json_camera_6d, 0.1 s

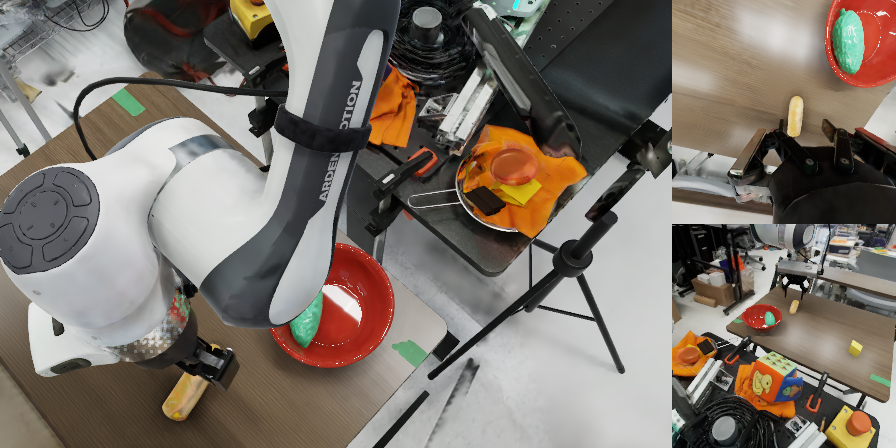R -165 157 654, 4 47 88, 90 37 -23, 68. Camera 686, -2 -44 -90
{"arm": {"position": [-0.165, 0.157, 0.654], "rotation": [0.439, -0.803, 0.404, 0.898, 0.373, -0.233], "gripper": 0.068}}

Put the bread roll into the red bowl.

{"arm": {"position": [-0.169, 0.164, 0.666], "rotation": [0.454, -0.805, 0.382, 0.891, 0.402, -0.212], "gripper": 0.068}}
